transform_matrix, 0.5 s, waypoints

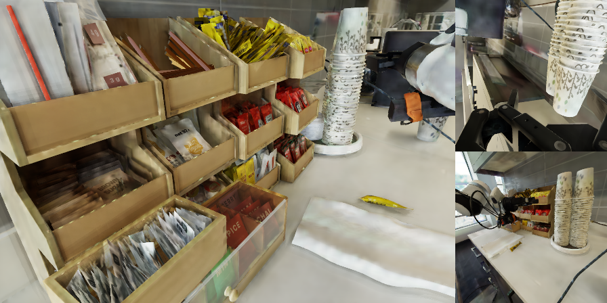R 515 -272 305, 48 -88 5, 87 47 -16, 87. Camera 410 501 375, 56 -71 -42, -79 -61 -2
matrix: -0.117 0.870 0.479 0.515 -0.121 0.466 -0.876 -0.272 -0.986 -0.161 0.051 0.305; gripper: 0.087

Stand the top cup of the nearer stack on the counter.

matrix: 0.152 0.789 0.596 0.564 -0.200 0.615 -0.763 -0.294 -0.968 -0.003 0.251 0.324
